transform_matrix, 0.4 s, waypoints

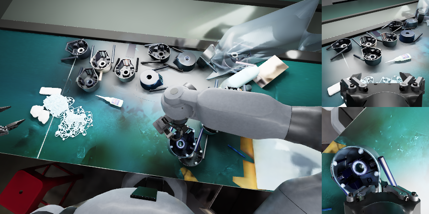R 342 -86 161, -4 -9 -100, 66 75 -9, 6. L 302 569 260, 71 -40 -58, -49 -87 -1, 90. Camera 187 -30 867, 34 4 -94, 13 -99 0
right matrix: -0.752 0.658 -0.041 0.342 0.658 0.747 -0.088 -0.086 -0.027 -0.093 -0.995 0.161; gripper: 0.006
left matrix: 0.500 -0.493 0.712 0.302 -0.296 -0.870 -0.395 0.569 0.814 -0.013 -0.581 0.260; gripper: 0.090

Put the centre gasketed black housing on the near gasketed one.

right matrix: -0.793 0.604 -0.084 0.315 0.599 0.748 -0.286 -0.143 -0.110 -0.277 -0.955 0.132; gripper: 0.000
